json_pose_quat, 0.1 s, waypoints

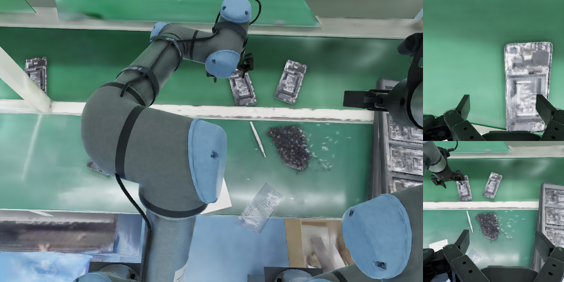R 374 -301 431, 50 0 -87, -2 -100 -1, 88. L 662 -55 35, 0 0 -100, 21 -98 0, 88. Camera 79 0 958, 36 0 -93, 3 -100 1
{"right": {"position": [0.374, -0.301, 0.431], "rotation": [0.003, -0.966, 0.010, -0.258], "gripper": 0.088}, "left": {"position": [0.662, -0.055, 0.035], "rotation": [0.001, 0.994, 0.105, -0.001], "gripper": 0.088}}

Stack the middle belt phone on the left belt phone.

{"left": {"position": [0.665, -0.101, 0.023], "rotation": [0.001, 0.992, 0.128, 0.000]}}
